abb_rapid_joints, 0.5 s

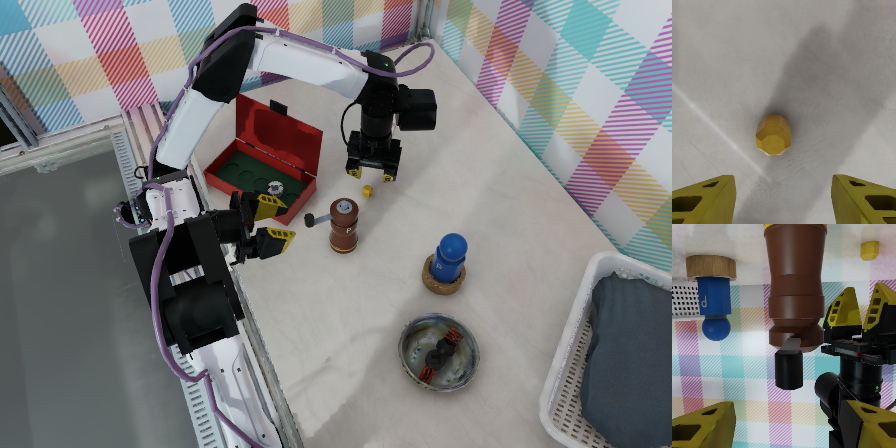R joints 88 126 94 -72 71 -73, 172 70 132, 94 -12 -31, 13 99 0, 49. L joints -23 123 100 -67 -1 -75, 386 149 63, 2 2 -100, 80 -60 1, 45. Camera 46 -413 865, 23 50 -83, 91 -42 0
T_ROB_R: MoveAbsJ [88.4,126.3,93.7,-72.2,71.2,-73.3], vmax, fine, tool0;
T_ROB_R: g_MoveTo 49.4;
T_ROB_L: MoveAbsJ [-22.8,122.6,100.4,-66.6,-1.4,-75.1], vmax, fine, tool0;
T_ROB_L: g_MoveTo 44.6;

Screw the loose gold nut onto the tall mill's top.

T_ROB_R: MoveAbsJ [88.4,126.3,93.6,-72.2,71.2,-73.3], vmax, fine, tool0;
T_ROB_R: g_MoveTo 49.9;
T_ROB_L: MoveAbsJ [-21.9,121.7,98.5,-65.9,-0.5,-76.1], vmax, fine, tool0;
T_ROB_L: g_MoveTo 44.5;
